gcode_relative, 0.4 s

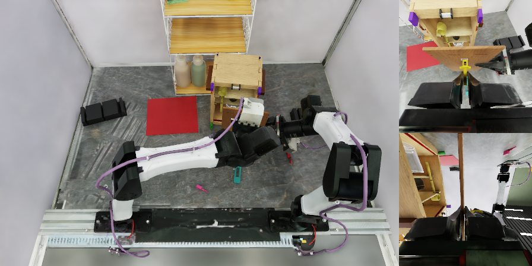R 275 -163 176, 14 86 -49, -99 16 0, 6. L 241 -109 228, 89 -15 -43, -17 -98 -1, 8. Camera -189 12 955, 50 2 -87, 0 -100 -3

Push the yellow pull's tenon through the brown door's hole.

T1 G91 G1 X0.7 Y0.4 Z0.4 A0.0 B0.0 C0.0 S0.0
T2 G91 G1 X0.7 Y0.3 Z-0.2 A0.0 B0.0 C0.0 S0.0
